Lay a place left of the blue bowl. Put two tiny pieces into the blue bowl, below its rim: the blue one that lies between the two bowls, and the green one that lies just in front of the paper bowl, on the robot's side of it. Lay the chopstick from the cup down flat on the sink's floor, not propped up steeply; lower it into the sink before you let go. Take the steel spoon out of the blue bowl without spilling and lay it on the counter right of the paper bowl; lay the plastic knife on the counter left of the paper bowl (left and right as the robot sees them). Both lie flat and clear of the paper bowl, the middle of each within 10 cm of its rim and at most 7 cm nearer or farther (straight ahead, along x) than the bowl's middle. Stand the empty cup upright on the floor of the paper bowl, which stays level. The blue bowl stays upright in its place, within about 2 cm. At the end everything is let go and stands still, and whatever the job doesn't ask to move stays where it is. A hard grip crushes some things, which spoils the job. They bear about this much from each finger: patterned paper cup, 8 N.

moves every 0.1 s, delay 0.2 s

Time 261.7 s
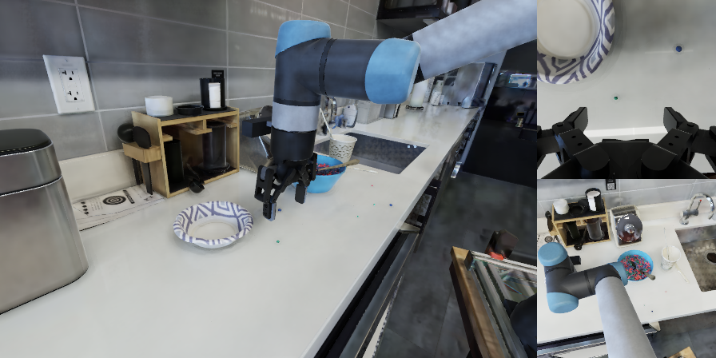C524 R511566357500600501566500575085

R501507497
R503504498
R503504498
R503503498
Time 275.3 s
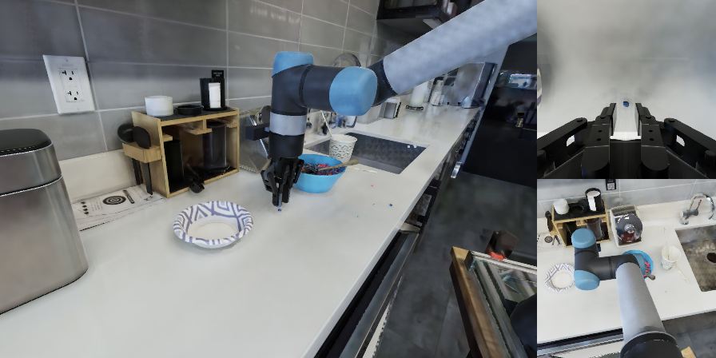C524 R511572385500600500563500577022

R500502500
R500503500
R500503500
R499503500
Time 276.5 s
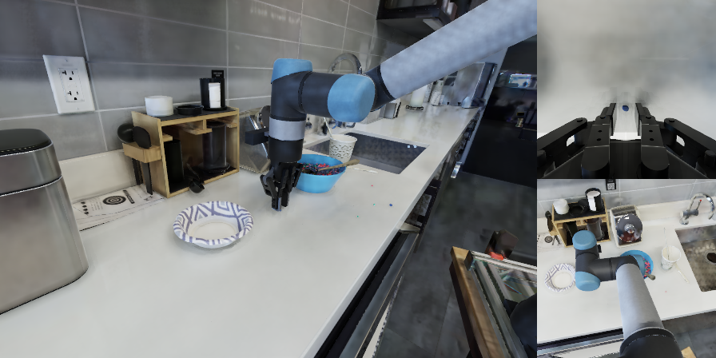C524 R511575385500600500563500577022

R500502500
hold
R500502500
hold
R500502499
hold
R500502500
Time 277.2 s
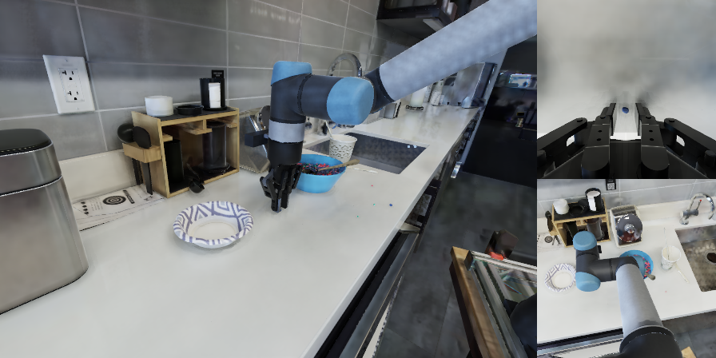C524 R511576385500600500563500577022

R500502500
R500502500
hold
R500501499
R500502499
R500502500
R500502500
R500500500
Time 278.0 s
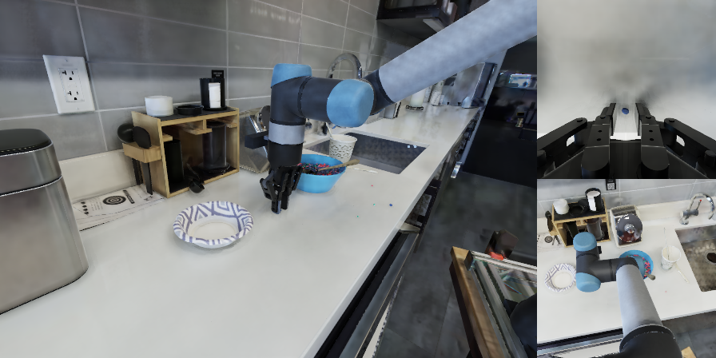C524 R511577385500600500564500577022

hold
R500499500
hold
R500499500500500500492
R500499500500500500492
R500499500500500500478
R501496499500500500485
R500497499500500501486
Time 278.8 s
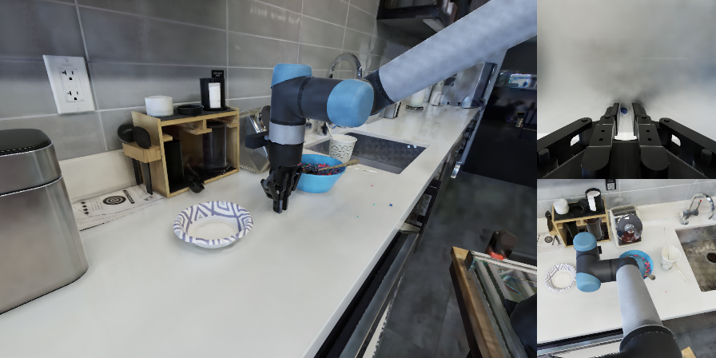C524 R511577385500600500563500577015

R500496499500500500493
R499498500500500500493
R499497500500500500493
R499498500
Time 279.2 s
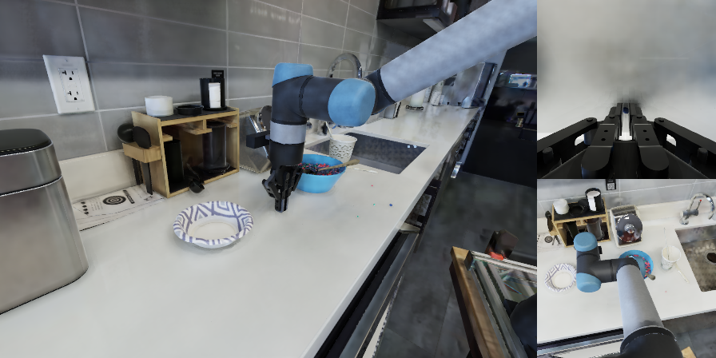C524 R512577385500600500564500577007

R499498500
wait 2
R504484505500499501493
R508471509500498500493
R520462520500494500493
R529465527500492500493
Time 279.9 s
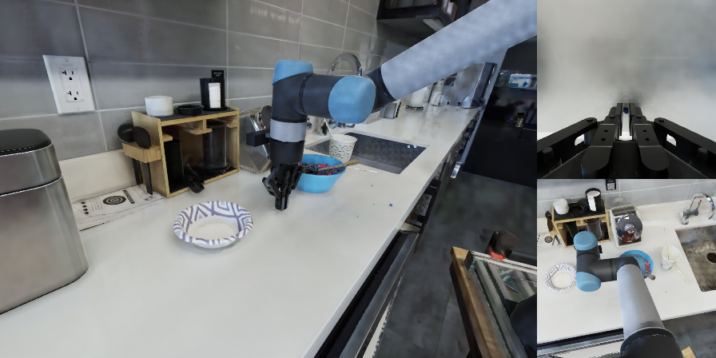C524 R512574386500600499563500578007

R536466533501490501493
R535466534501490501493
R533467532501490500493
R531469531500491500493
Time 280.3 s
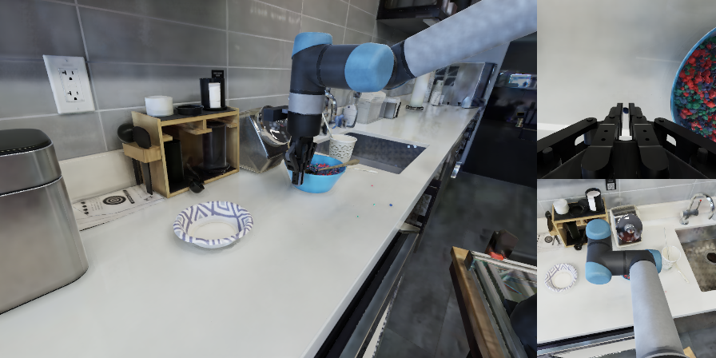C524 R523562395500600499555500584007

R519480518500495500493
R508490509
hold
hold
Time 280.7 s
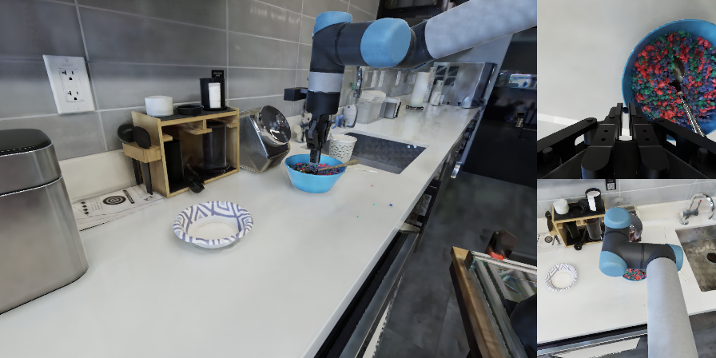C524 R532553405500600499547500588007

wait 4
R503502503500499500493
R507505506500498500493
R509508509500497500493
R510509509500497500493
R510510508500497500493
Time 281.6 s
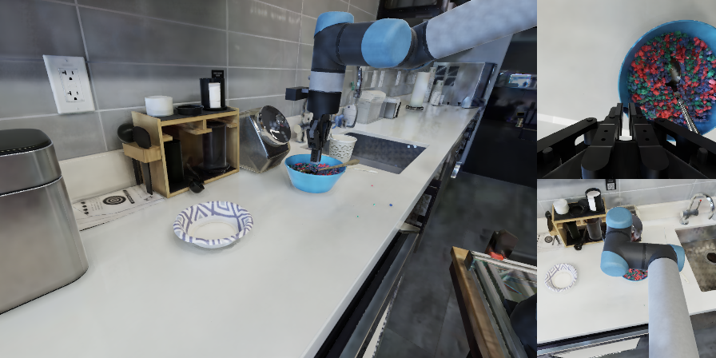C524 R533553406500600500545500589007

R510511507500497500493
R510511507
R510511508499497500493
R510511508499497499493
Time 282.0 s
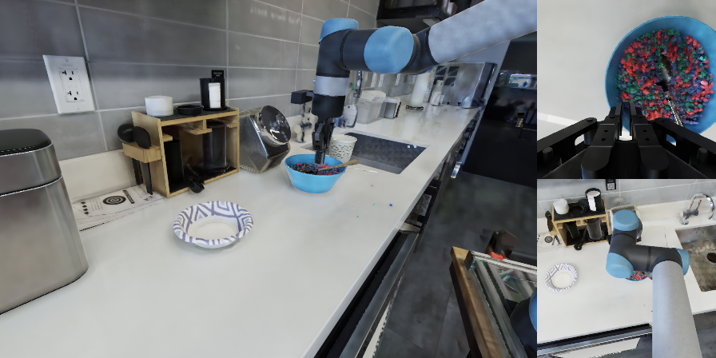C524 R536555410499600501542500591007

R509512508499497499493
R509513507500498499493
R509514506499498500493
R507515504
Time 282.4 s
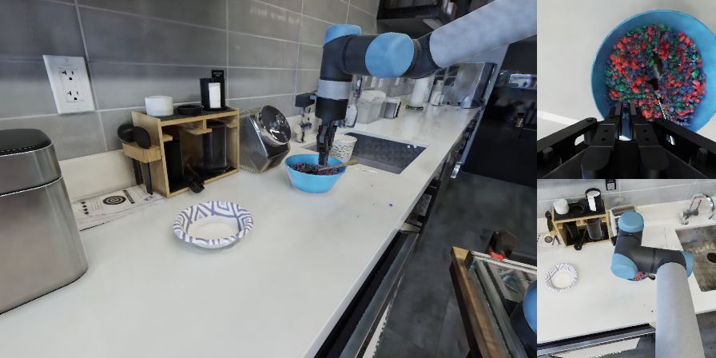C524 R539557413500600501539499592007

R505515502
R502512500499499499520
R501508499499499499520
R501506498499499500520
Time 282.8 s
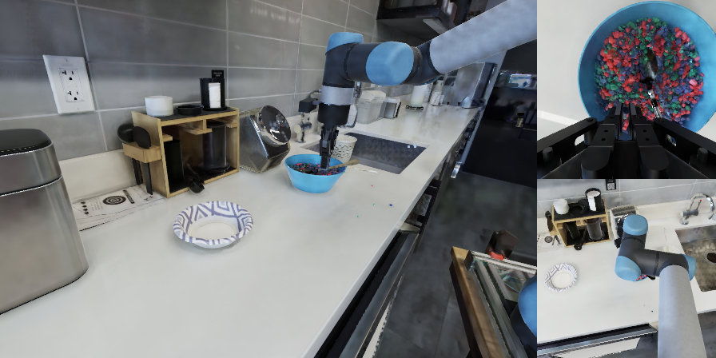C524 R541560415499600501537500593007

R501505498499500500511
R501504498
R500502499
hold
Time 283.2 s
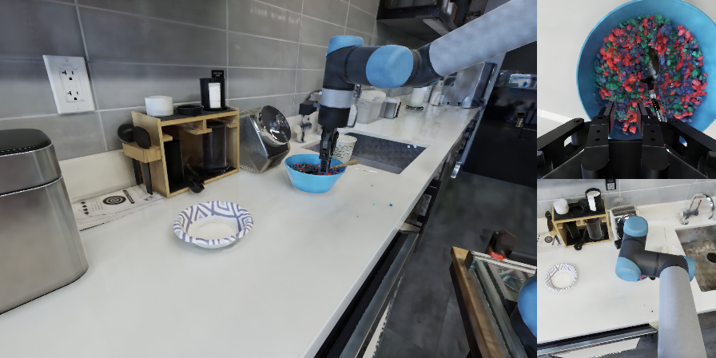C524 R541562415499600500537500593027

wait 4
R501491502500498499500
R503482505500496498500
R507478512499490494500
R511480516498486492500
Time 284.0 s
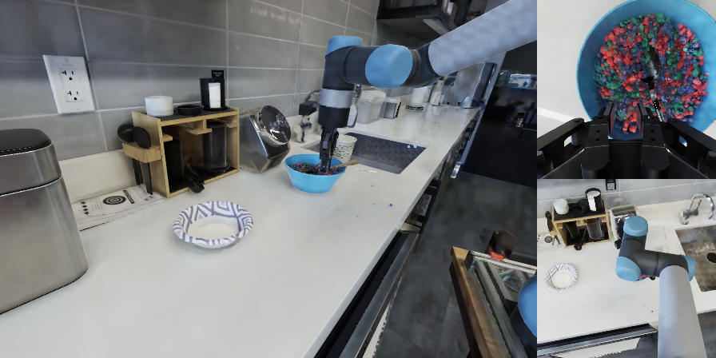C524 R542561415500600500536500593027

R513481520498483490500
R513482520498483491500
R510486517499487493500
R508489513499490495500
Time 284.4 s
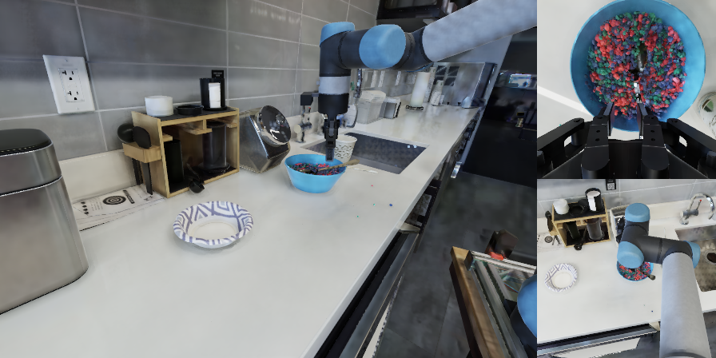C524 R545554420510599498519500598027

R504494507500496497500
R502497504
hold
hold
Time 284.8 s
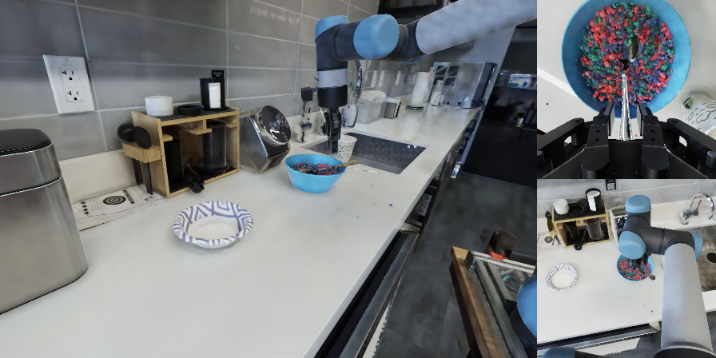C524 R547551424517599499508500600027

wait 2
R502505500500499500500
R503511500
R504516499500498500500
R504517499
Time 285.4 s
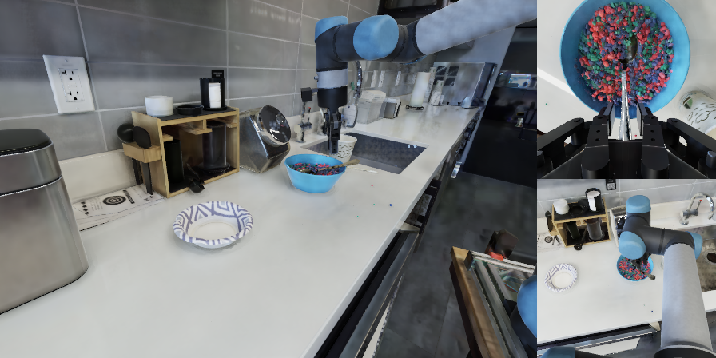C524 R548551424517599499507500600027

R504517498
R504517498499499500500
R504517498
R504517499
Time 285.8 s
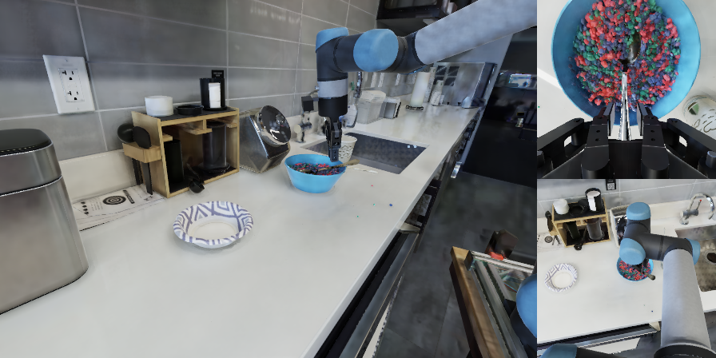C524 R549557424517599500506499600027

R503514499
R503511499
R502507499500500500473
R502504499500500500473
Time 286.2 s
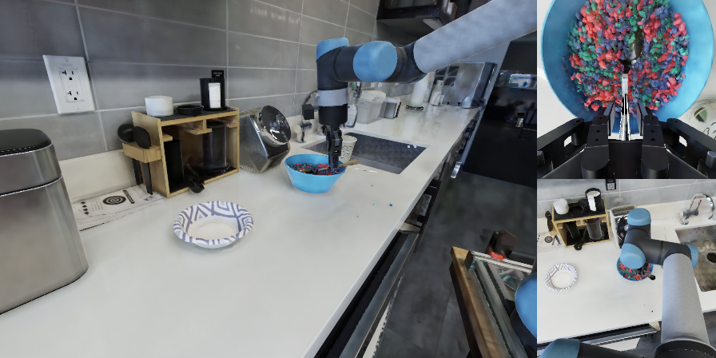C524 R549562424517599499505500600027

R501502499500500500474
R501501499500500499488
R501501499500500499488
R501501499499500500488
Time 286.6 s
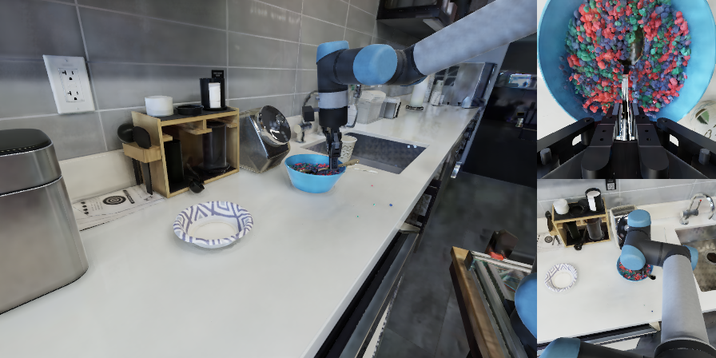C524 R550563424517599500505500600012

hold
hold
hold
hold
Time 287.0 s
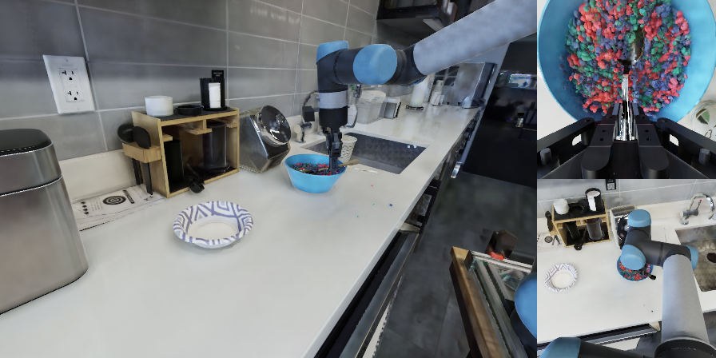C524 R550563424517599499505500600012

R501493499
R501485499
R499472498
R497464499
R485459491502503503490
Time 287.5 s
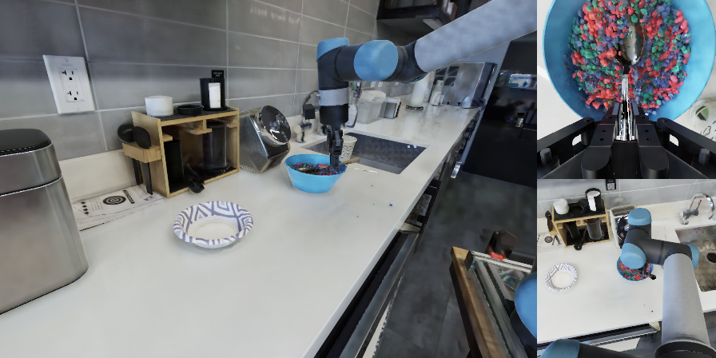C524 R550560424517599498505501600012

R474459484503505505490
R465462478503507506490
R465465479502506506490
R472473482502505505490
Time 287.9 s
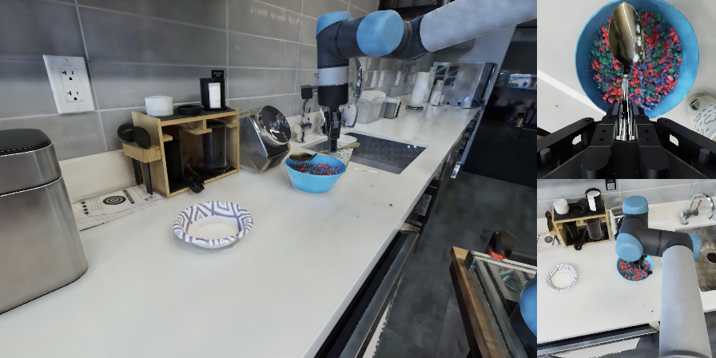C524 R544548420514599499509500600012

R478478486502504505490
R489487493501502503490
R494491497
R499495500
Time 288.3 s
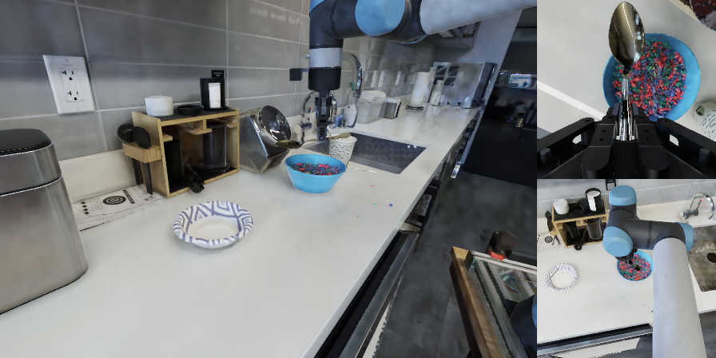C524 R535540413509600499515499599012

R499495500
R499496501
R499496500
R499497500
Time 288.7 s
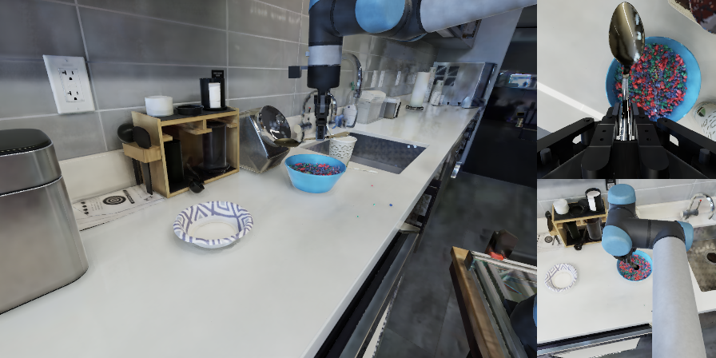C524 R535539413508600499515500599012

R499498500
hold
hold
hold
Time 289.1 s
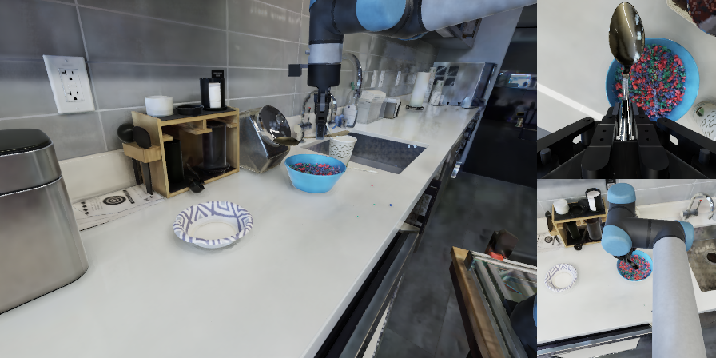C524 R534539413507600500515499599012

R494504498501501501490
R478515493503504503490
R457531484504508505490
R439547472504511508490
R431556460503512510490
R432558451502513511490
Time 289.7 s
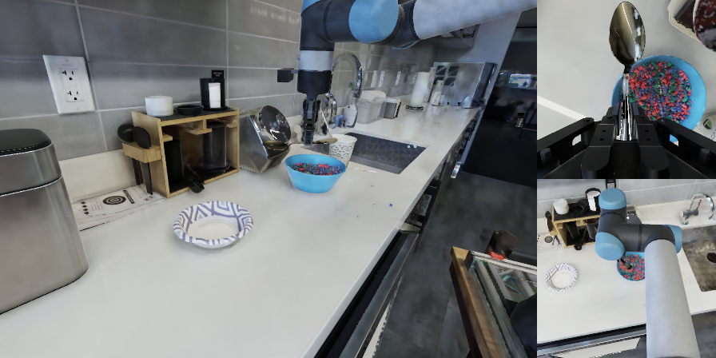C524 R524544409502600504522496598012

R440553448500512511490
R455544453499510509490
R472530466499506505490
R489517483499503501490
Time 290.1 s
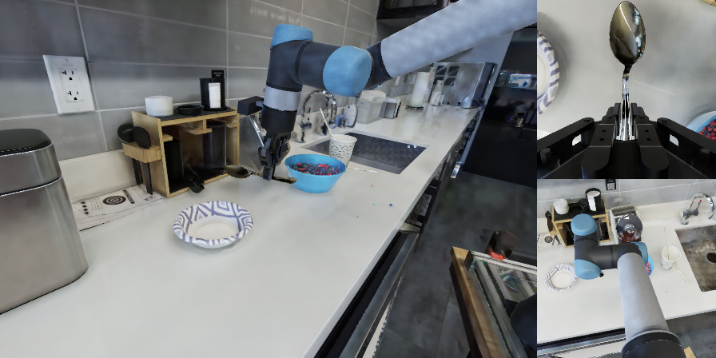C524 R501562392488599507537498593012

R499508495
R502506499
R502506499
R502506499
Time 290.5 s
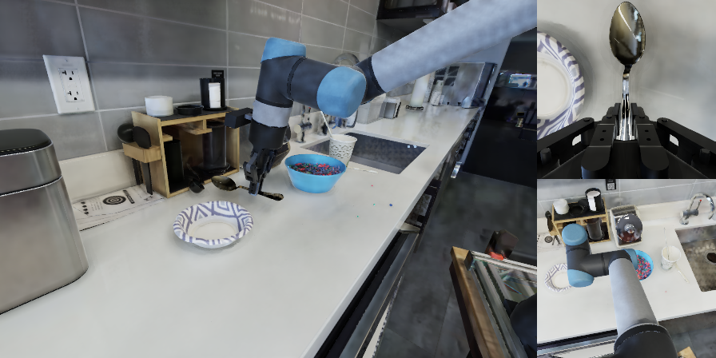C524 R496567386485599507541500591012

R502505499
R502504500
R501503500
R501502500
hold
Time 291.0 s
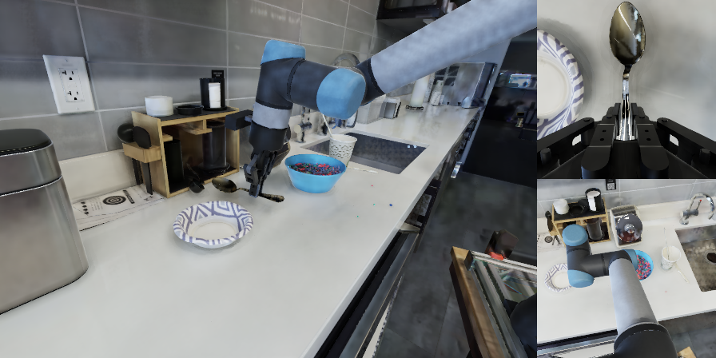C524 R496568386486599507541500591012

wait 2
R500505500
R500509500
R500513500
R500513500
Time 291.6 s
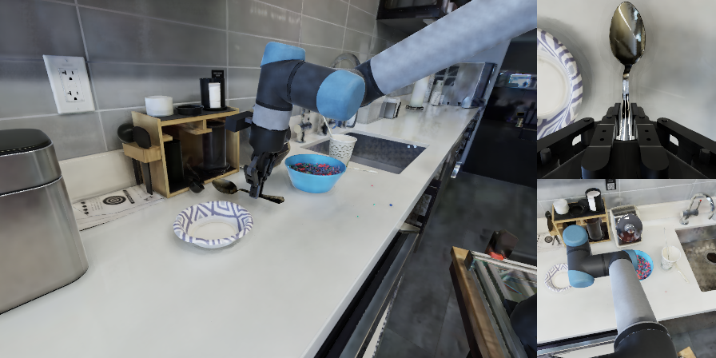C524 R496569386486599506541500591012

R500511500
R500509500
R500507500
R500507500
